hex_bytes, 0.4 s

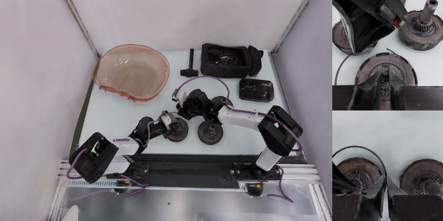R 16 857 434, -72 58 38, 46 0 89, 4. L 1 866 370, 85 26 46, 48 0 -88, 9. Camera 950, -5 88 46, 100 6 0

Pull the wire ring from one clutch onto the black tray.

7FF8067F4800800800FFF81B8218177FE7DD7EE935
